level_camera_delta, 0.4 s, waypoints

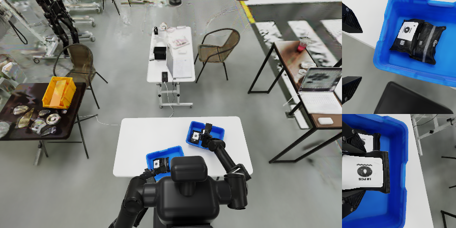R 263 1402 688, 15 80 58, 96 0 -26, 64. L -191 1360 327, -8 98 19, 41 21 -89, 75. Camera 1540, -2 84 54, 100 2 0

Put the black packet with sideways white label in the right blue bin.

R511556505498504500459 L526508521528477487501
